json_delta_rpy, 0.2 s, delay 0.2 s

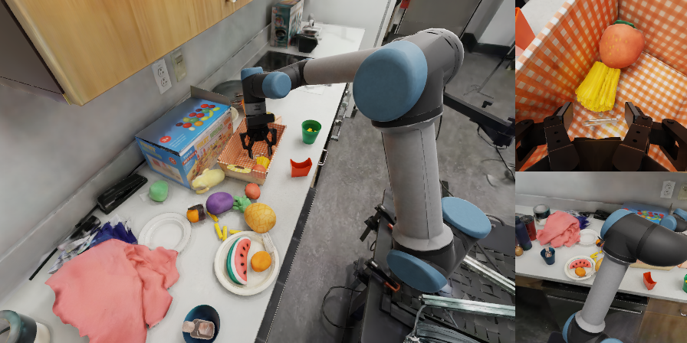R 590 -132 43, -26 34 -90, 81 59 -1, 60. Camera 342 486 685, 26 -62 -74, -92 -39 0

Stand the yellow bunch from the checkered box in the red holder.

{"arm": {"position": {"x": 4.0, "y": 2.0, "z": 0.4}}}
